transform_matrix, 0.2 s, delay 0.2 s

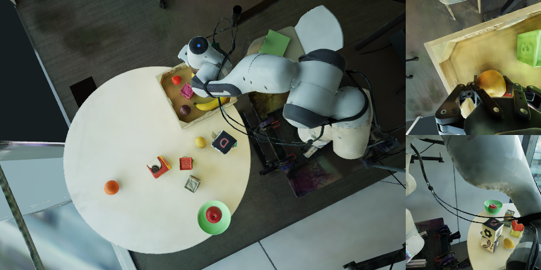R 390 -477 30, 0 1 -100, 26 97 1, 57. Camera 526 -136 1250, -2 -6 -100, -91 42 0
matrix: -0.967 0.256 0.001 0.390 0.256 0.967 0.007 -0.477 0.001 0.007 -1.000 0.030; gripper: 0.057

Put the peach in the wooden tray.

matrix: -0.967 0.256 0.000 0.390 0.256 0.967 0.007 -0.476 0.001 0.007 -1.000 0.024; gripper: 0.088
